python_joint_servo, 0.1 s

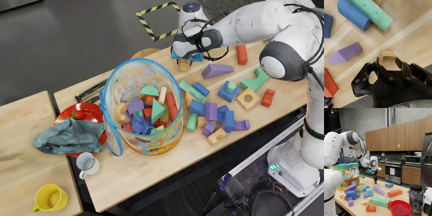R joints 16 30 -12 -109 9 139 44, 627 55 40, 0 0 -100, 71 71 0, 62. Camera 83 585 1030, 36 -26 -89, -59 -81 0
arm.servo_j([0.283, 0.525, -0.206, -1.903, 0.158, 2.426, 0.769])
arm.gripper.move(0.062)

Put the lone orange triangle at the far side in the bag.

arm.servo_j([0.288, 0.538, -0.209, -1.906, 0.161, 2.440, 0.786])
